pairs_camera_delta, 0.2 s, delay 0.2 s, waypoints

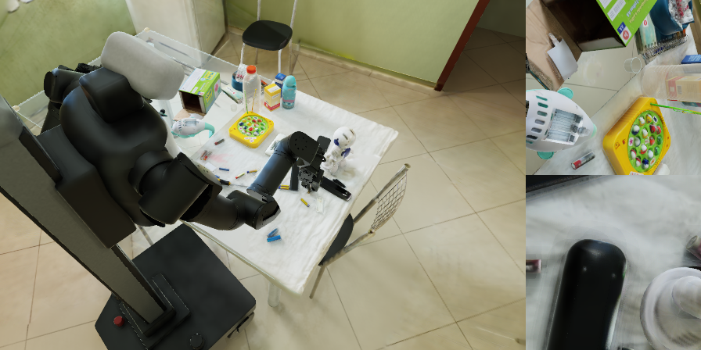R 189 53 1313, 11 38 92, 90 36 -26, 9. L -461 -308 1335, 74 14 65, 36 73 -57, 18. Camera 1090, 1 -60 -80

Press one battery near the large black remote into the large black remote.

R: position x=+0 y=-5 z=-8 rotation rx=+0.0 ry=-0.5 rz=-0.6 grip=-9 | L: grip=-1
